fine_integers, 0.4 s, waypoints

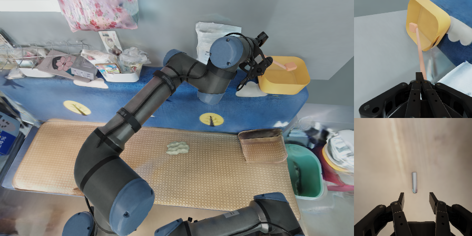R 6 -18 106, 0 1 -100, -98 18 0, 52. L 659 -229 1041, 69 -51 -52, -18 57 -80, 1. Camera 79 -2 1510, 48 8 -87, 9 -99 -5
648,-1772,10584,-20095,24068,23,5192,65939,-22947,104050,-6577,22213,-10466,77

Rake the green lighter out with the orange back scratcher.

633,-1783,10550,-20101,24071,43,5173,64983,-22740,106327,-6528,22158,-10524,10
